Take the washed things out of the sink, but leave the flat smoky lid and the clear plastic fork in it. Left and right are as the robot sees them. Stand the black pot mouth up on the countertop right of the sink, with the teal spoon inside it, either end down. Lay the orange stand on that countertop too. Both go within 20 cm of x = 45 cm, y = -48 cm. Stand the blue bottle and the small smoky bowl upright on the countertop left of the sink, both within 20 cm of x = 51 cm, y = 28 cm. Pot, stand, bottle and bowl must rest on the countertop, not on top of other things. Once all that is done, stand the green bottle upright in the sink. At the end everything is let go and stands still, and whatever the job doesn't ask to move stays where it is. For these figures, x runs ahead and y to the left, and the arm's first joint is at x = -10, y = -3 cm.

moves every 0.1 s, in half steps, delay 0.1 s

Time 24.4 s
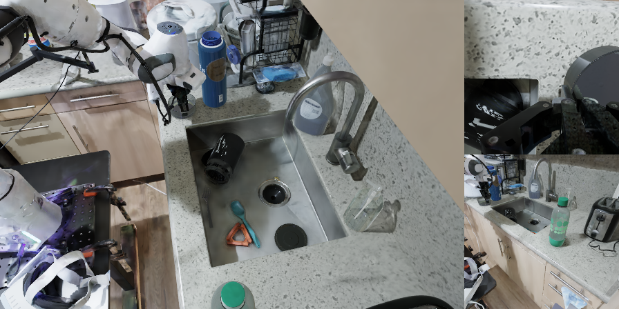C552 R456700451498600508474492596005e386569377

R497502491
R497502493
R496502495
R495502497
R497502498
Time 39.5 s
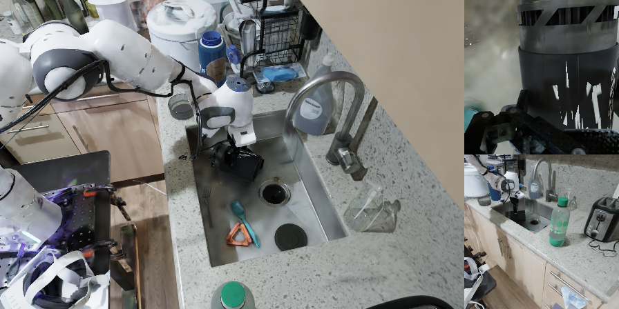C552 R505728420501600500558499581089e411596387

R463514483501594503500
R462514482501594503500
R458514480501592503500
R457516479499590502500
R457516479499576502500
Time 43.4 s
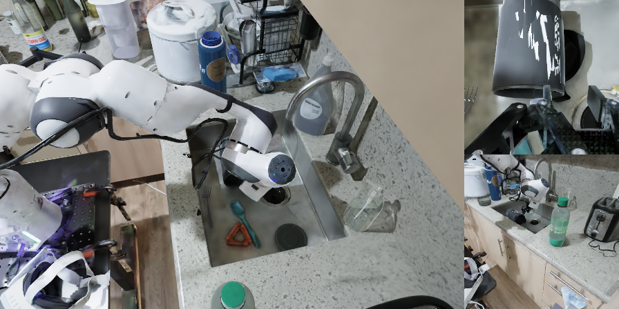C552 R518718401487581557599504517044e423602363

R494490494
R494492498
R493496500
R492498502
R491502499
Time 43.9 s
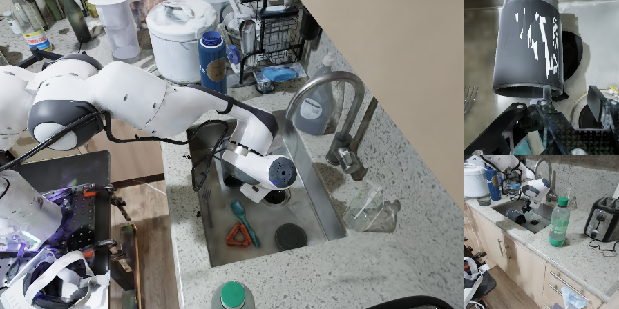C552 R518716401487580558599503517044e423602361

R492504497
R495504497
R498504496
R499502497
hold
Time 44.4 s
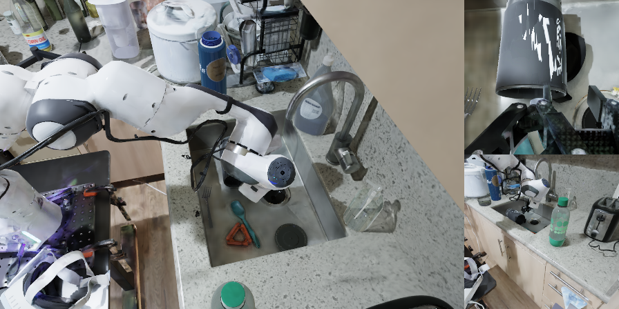C552 R517716400487580558598504517044e423601361

hold
hold
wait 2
R502532501
R502562501498504499500
R498588511
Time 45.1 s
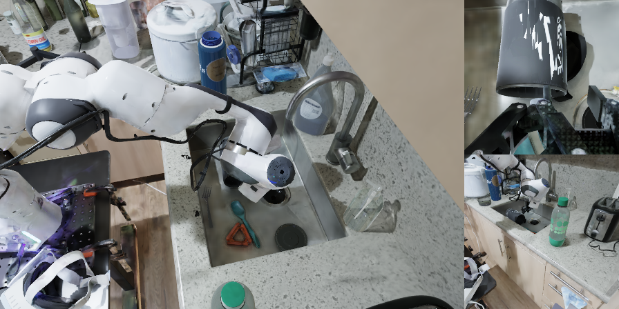C552 R517717400487581557598504517044e423602362

R498604521500504500500
R501596534
R504582541504504501500
R511558538506504499500
R519542534507504497500
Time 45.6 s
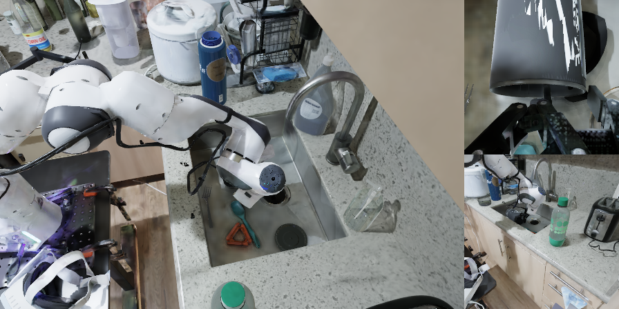C552 R513734403486582555599505516044e425607364

R522524524507504497500
R525514516507504497500
R526510512507504497500
R524508511507504497500
R523510513506504499460
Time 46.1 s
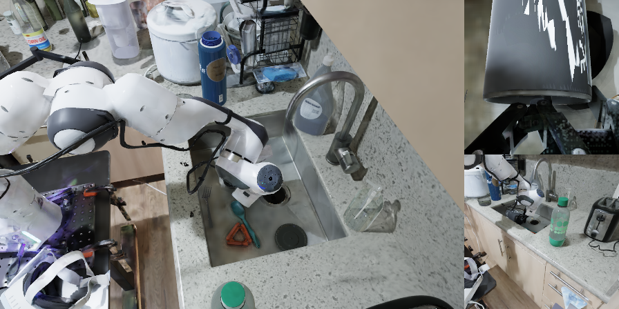C552 R513735405487583555599505516044e426609365

R521510511507502500460
R519512510506502499460
R513510506504500501468
R507506504504500501478
R502500501503500502488
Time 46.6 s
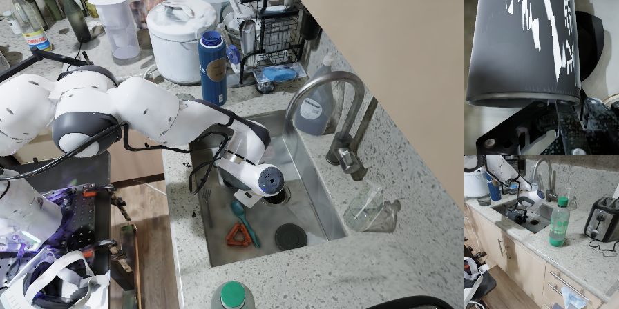C552 R516737406489582557599504514011e427612365

R498500499502500501490
R496502499502500501490
R496502499500500500490
R496502499
R496502499
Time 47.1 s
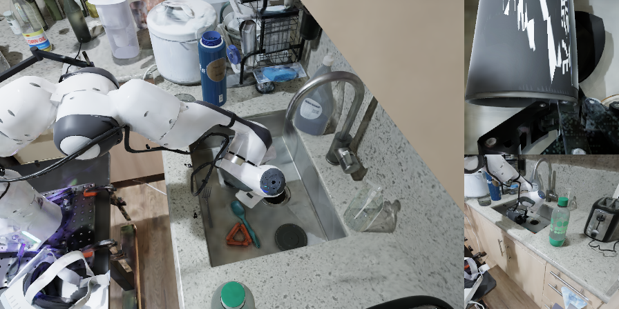C552 R517736407489581558599504514010e426611366

R496502499
R496502499
R496502499
R496502499
R493490500491500499490
R493476500482500498490
R490454501464500496490
R488432497448500495490
R484406492432502491490
R479390484421502489490
R474384471416504486490
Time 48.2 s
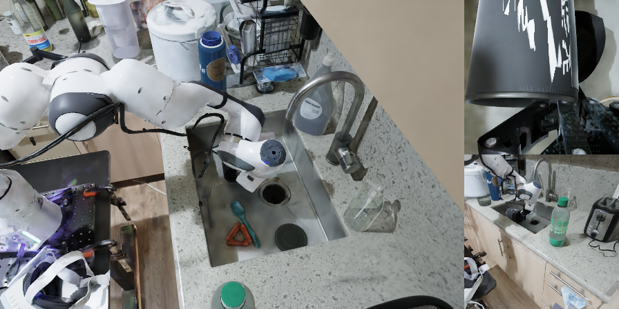C552 R516728409490593536599505516010e421605374

R471384457414504485490
R468388443416506483490
R469392434418506482490
R476382439422500480490
R486368445425494479490
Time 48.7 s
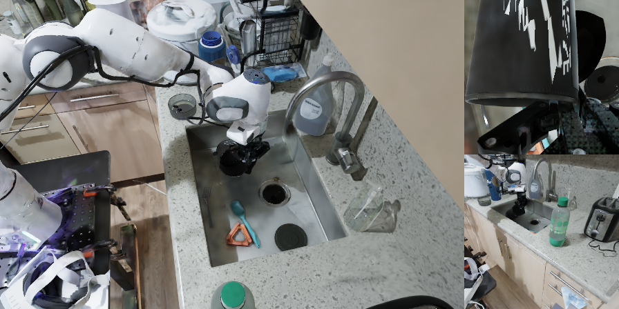C552 R513713404498599489599504516010e408594390

R506344466430484476490
R519324482435476472490
R530312494439470469490
R538306501440468470491
R539310502444468473491
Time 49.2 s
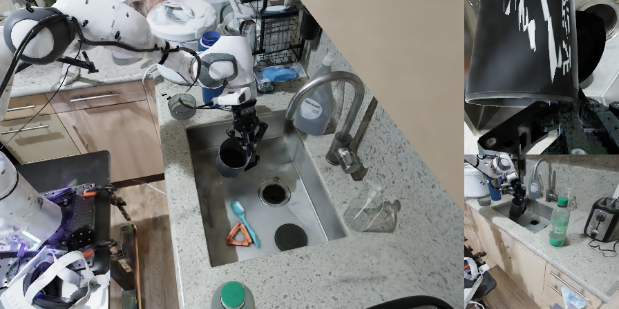C552 R516687399520582446594500535009e396590401

R541316503445468474491
R535344501456476476491
R526370500465482480491
R516406498478490486491
R509430497488496490491
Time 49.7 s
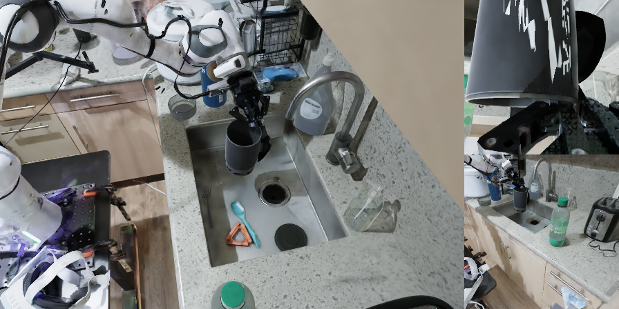C552 R521667401539562432586502551009e389588405

R506446494494498491491
R506452494496500492491
R505454496498500492491
R504454498498500492491
R502460501500500493491
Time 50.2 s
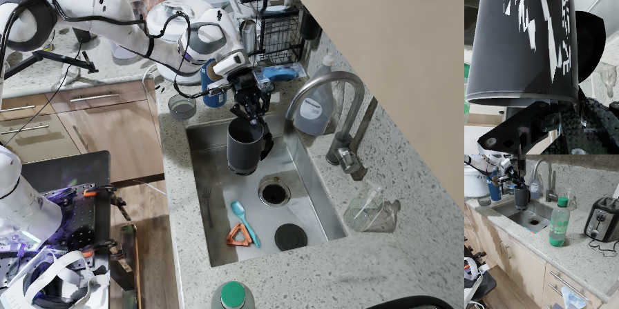C552 R522664400540559430586502551009e388588405

R498470503
R496484502
R496494499
R497504498
R497508498
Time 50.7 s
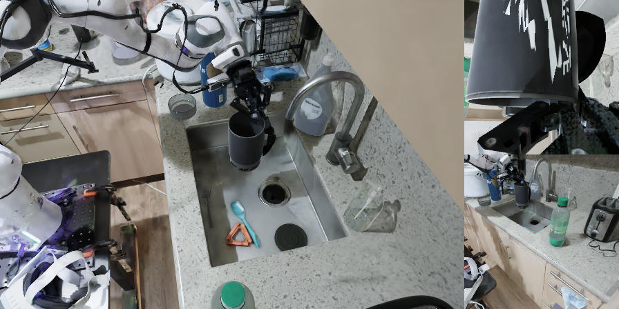C552 R523659400542559431586499551009e387586405

R497508498
R498506499
R499504502
R501502503
hold
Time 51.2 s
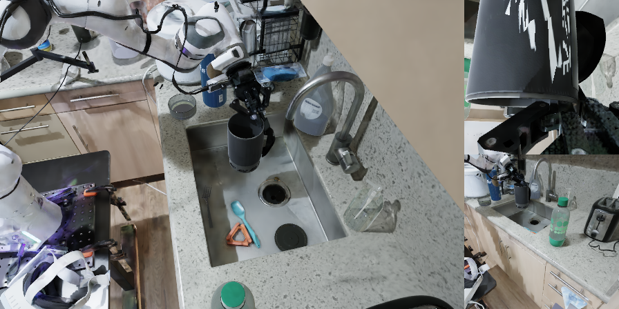C552 R522660400541559430586500551009e387585404

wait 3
R504494469500498500491
R504484436498496499491
R508474390498492499491
R506466356500490500491
R507466337502488501491
R506470334502488504491
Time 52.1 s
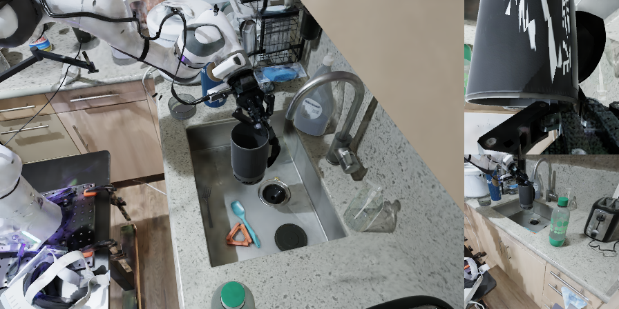C552 R525656385545555429584500553009e386582400

R515478338504488505491
R527484343504488505491
R545490348502488504491
R558494349499488504491
R574500355498490503491
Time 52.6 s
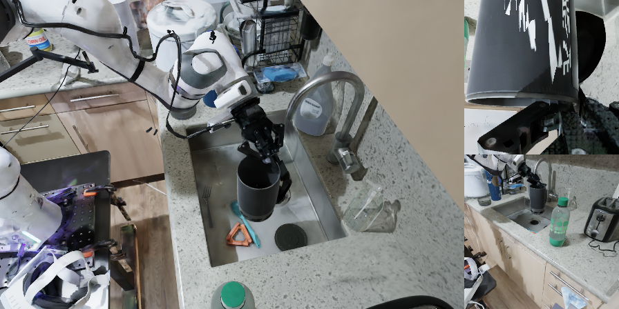C552 R529653354548556432582500557009e388575388

R586504358496492502491
R602510363494492501491
R616516370493494500491
R622522377493494500491
R625526383493494500491
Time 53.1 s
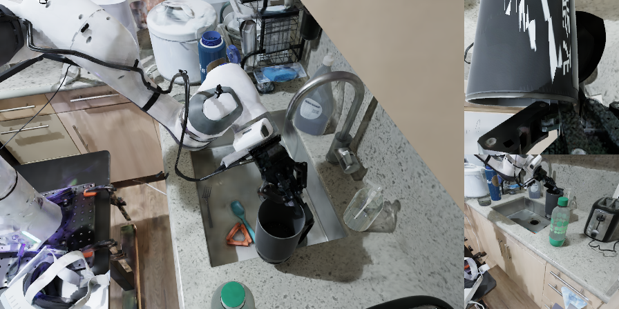C552 R542655324549557435580500560009e400580379

R617528395493494500491
R609530407493494500491
R591536431493494500491
R574542453496494499491
R556544477496496499491
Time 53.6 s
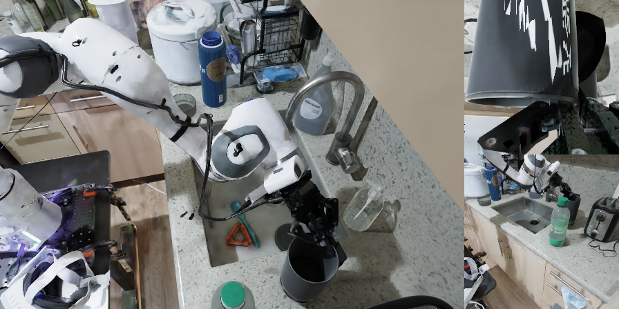C552 R555660307550556434579501561009e413590372

R542542491
R534528499
R529516500
R527508496
R523504494
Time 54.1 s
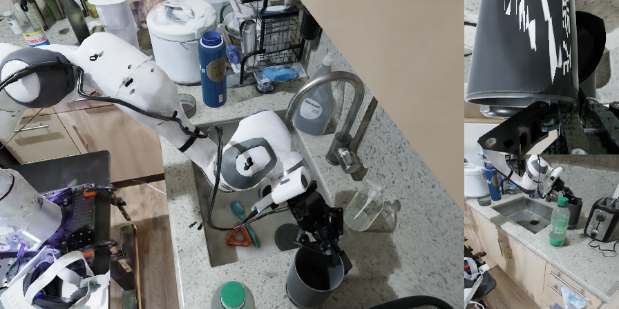C552 R558665306550556434579502562009e417595371

R523504494
R522506493
R519506493
R515506495
R509504497
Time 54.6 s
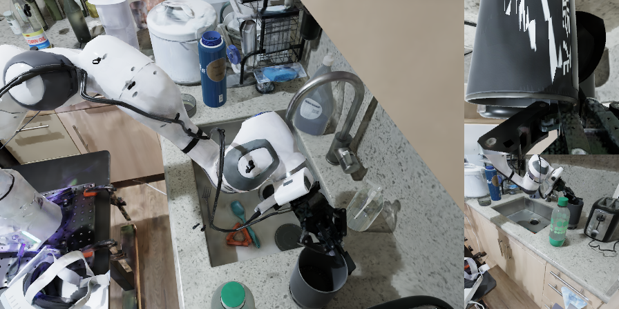C552 R560665306551555434579501562009e418596371

R504500501
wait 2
R496498502
R496498502
R496498502
R496498502
R496498502
R496498502
R496498502
R496498502502500501527
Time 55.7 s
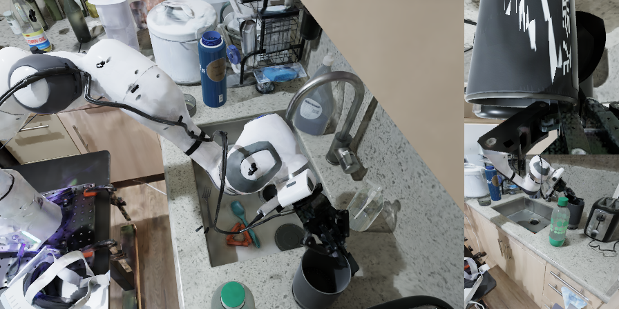C552 R561666305551555434578502562009e419597371

R496498502502500501527
R482470520502500501526
R467446536502500501517
R447428563506496506478
R427420579510496511470
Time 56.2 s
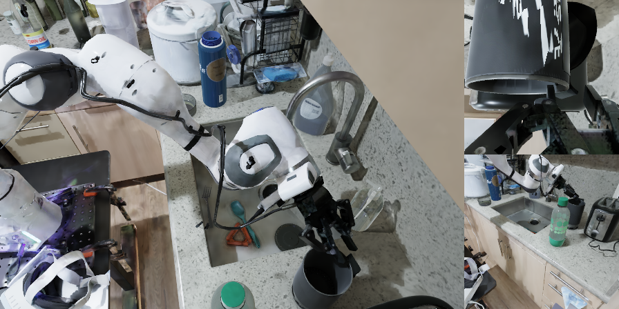C552 R562660309553555435577500564036e417595371

R424468587512492518471
R427520586516492520481
R444600578517490521491
R462656569517490521500
R479688558515492517500
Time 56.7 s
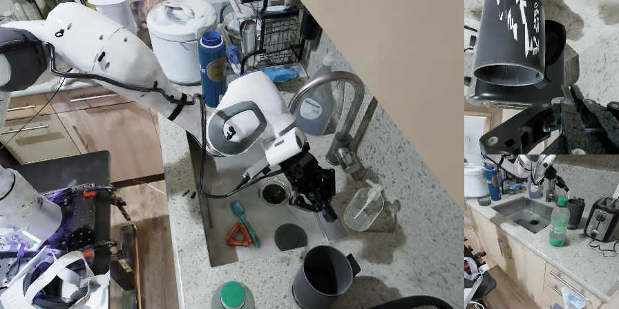C552 R553659327553565445572501570006e409585373

R494698549515492514500
R504698541511492512494
R512698537511492509514
R516694537509492508500
R522692536509494508500
